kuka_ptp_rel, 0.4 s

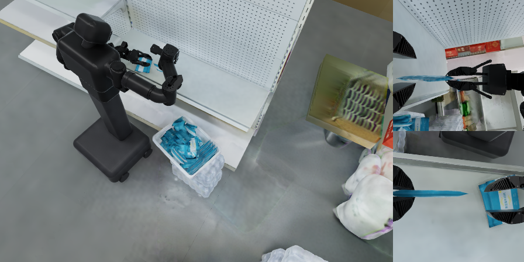R joints 93 -98 -90 -138 -15 36 64, 356 -227 147, 9 29 -95, 96 24 17, 9. L joints 8 23 -28 -112 5 -5 -38, 339 -78 112, 31 -95 0, -94 -31 -18, 35. Camera -527 -1177 1715, 37 28 -89, 64 -77 2

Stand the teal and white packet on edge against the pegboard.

R: PTP_REL {A1 0.02, A2 -3.38, A3 0.32, A4 2.67, A5 0.92, A6 -1.75, A7 0.84}
R: GRIP(0.0)
L: GRIP(33.9)
